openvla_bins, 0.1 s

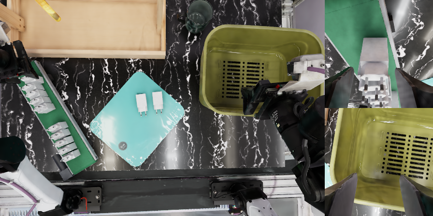R 236 -48 469, -10 -77 63, 99 -10 4, 57. L -446 -103 617, -6 -3 100, 96 -28 5, 56. Camera 741, 4 -1 -100

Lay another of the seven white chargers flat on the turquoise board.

128 128 128 128 128 128 163 128 128 131 126 129 128 163
